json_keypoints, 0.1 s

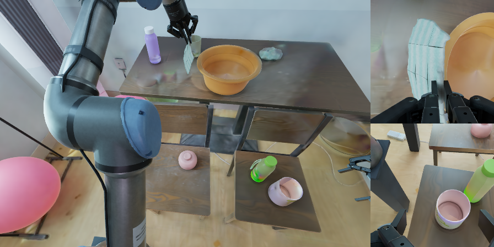R 280 -510 324, -7 64 -76, 100 8 -2, 87. L 789 46 558, 21 -29 -94, 0 -96 30, 9. Camera 88 -4 914, 59 8 -81, 7 -100 -4
{"right": {"points": [288.2, -587.3, 415.3, 226.3, -514.8, 324.8, 333.0, -506.0, 322.3]}, "left": {"points": [764.0, 80.6, 669.9, 788.6, 32.2, 562.0, 788.6, 59.8, 553.4]}}

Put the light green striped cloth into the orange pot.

{"right": {"points": [288.0, -587.4, 415.3, 225.9, -515.1, 324.8, 333.1, -506.2, 322.3]}, "left": {"points": [753.1, 36.0, 697.1, 787.6, -21.6, 597.2, 787.7, -3.5, 588.8]}}
